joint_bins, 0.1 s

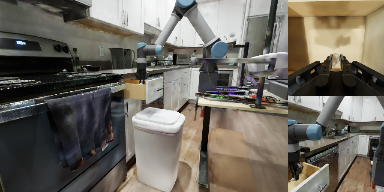R joints -163 -53 111 -148 -90 114, 501 291 -74, 0 0 -100, -99 12 0, 18. Camera 40 1386 87, 37 -90 -23, -93 -37 -1

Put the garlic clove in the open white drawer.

128 132 128 125 128 128 0
